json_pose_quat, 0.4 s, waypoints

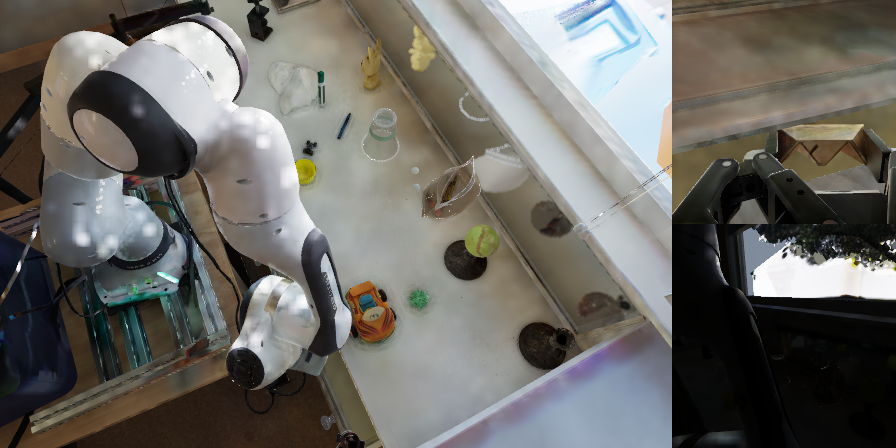R 273 -270 -105, 41 24 -88, 0 96 27, 64. Camera 236 -462 877, 17 37 -91, 91 -42 0
{"arm": {"position": [0.273, -0.270, -0.105], "rotation": [0.209, 0.031, 0.969, 0.131], "gripper": 0.064}}

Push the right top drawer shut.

{"arm": {"position": [0.278, -0.283, -0.104], "rotation": [0.216, 0.024, 0.968, 0.126], "gripper": 0.078}}
